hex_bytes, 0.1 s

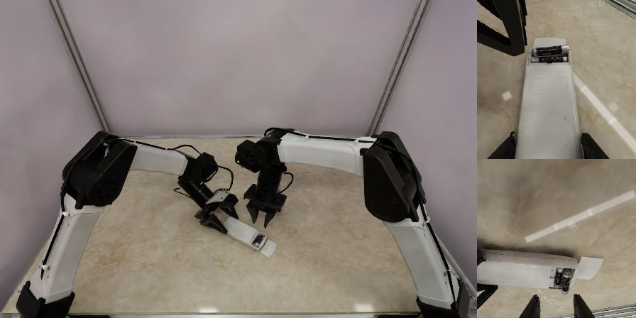R 58 580 419, -13 97 -21, 90 2 -44, 27. L -32 622 444, 68 59 -44, -54 1 -84, 53. Camera 644, 0 64 77, 100 1 0

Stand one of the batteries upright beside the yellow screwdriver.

8017F68157FE7F47FCB4C800800800800800800DE6
